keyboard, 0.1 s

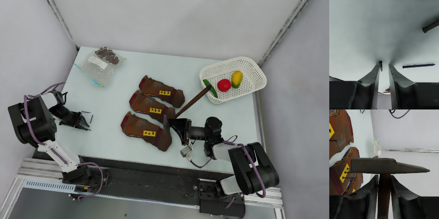R 46 792 341, -99 8 13, -8 -100 2, 20. L -395 943 381, 22 97 -6, 28 0 96, 15. Camera 955, 2 89 46, 100 -2 0

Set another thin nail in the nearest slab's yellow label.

R> x20 L> x2
